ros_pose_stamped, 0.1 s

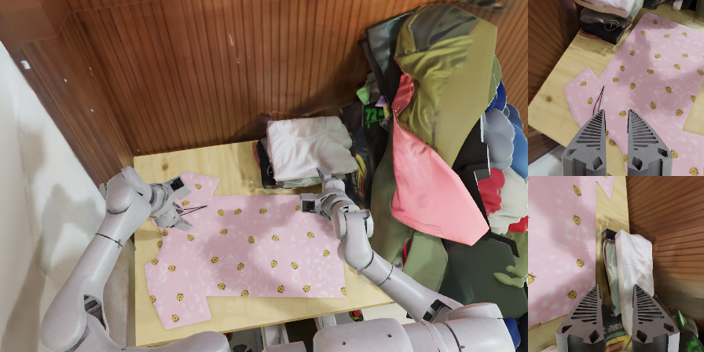R 580 -124 112, 75 -1 -67, 66 -9 74, 76. L 526 296 104, 17 -27 -95, -91 -40 -5, 52. Camera -90 151 1303, 52 -8 -85, -16 -99 -1
right_pose: {position: {x: 0.5798, y: -0.1240, z: 0.1122}, orientation: {x: 0.674, y: 0.615, z: 0.298, w: 0.281}}
right_gripper: {position: 0.0755}
left_pose: {position: {x: 0.5255, y: 0.2960, z: 0.1039}, orientation: {x: 0.824, y: -0.542, z: 0.150, w: 0.068}}
left_gripper: {position: 0.0522}

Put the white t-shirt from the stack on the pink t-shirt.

right_pose: {position: {x: 0.6005, y: -0.1244, z: 0.1043}, orientation: {x: 0.653, y: 0.639, z: 0.284, w: 0.290}}
left_pose: {position: {x: 0.5588, y: 0.2940, z: 0.1062}, orientation: {x: 0.793, y: -0.595, z: 0.117, w: 0.061}}
left_gripper: {position: 0.0438}
